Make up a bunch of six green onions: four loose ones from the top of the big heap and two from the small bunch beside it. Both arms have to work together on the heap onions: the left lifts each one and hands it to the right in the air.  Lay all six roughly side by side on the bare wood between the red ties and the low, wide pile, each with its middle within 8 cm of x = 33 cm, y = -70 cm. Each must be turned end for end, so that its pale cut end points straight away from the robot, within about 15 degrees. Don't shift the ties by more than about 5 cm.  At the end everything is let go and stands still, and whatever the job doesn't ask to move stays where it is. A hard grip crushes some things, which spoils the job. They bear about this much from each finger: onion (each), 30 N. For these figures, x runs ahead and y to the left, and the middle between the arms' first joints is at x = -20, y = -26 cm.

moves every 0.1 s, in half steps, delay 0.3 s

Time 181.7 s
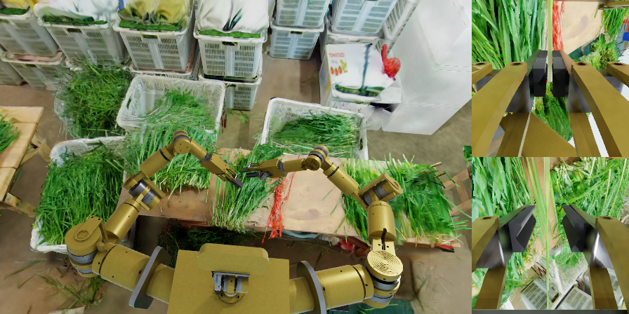C560 R519809408434571524434430525020e639757352 L514808390566571477567430476005e405764371

hold
hold
L500500500500500498514
L500500500500500498513
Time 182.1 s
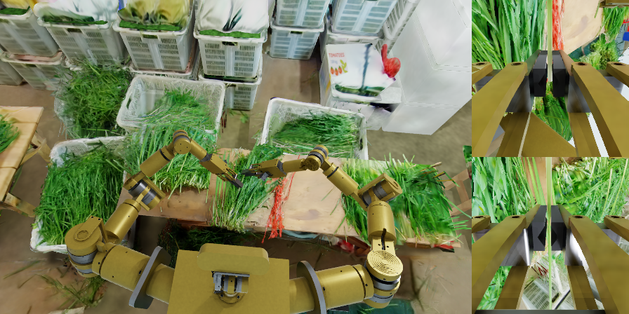C560 R519809408434571524433430525004e639757352 L514808390566571477567430476005e405764371

R502500502 L494496502500500500508
R504500502 L490492503
R520500502500504500500 L478488506
R537500505500508498500 L467488509500498502500
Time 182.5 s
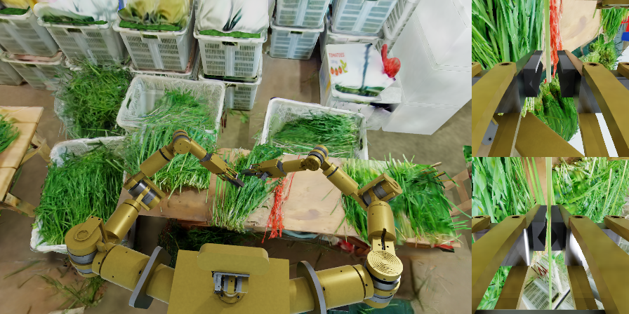C560 R519809408434571524433430525004e639757352 L515807390567571477567429476017e404764371

R565502513495528492500 L453500512503496510500
R586502519493546487500 L443510511503494518500
R598498520490562481500 L445526509506492524500
R606494523486580477500 L450536506508490527500
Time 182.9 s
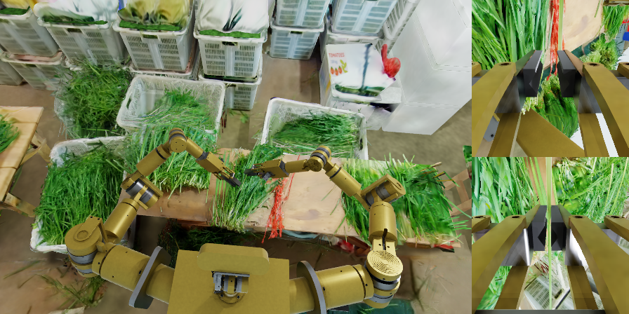C560 R526810409438573529436432535004e641755352 L508806391564573477569432477017e401763371

R600488522482582481500 L452542500506490530500
R596490518477584486500 L454542500506490530500
R596500516473586490500 L454542500509490531500
R594508514471586494500e433488516 L454542500509492531500
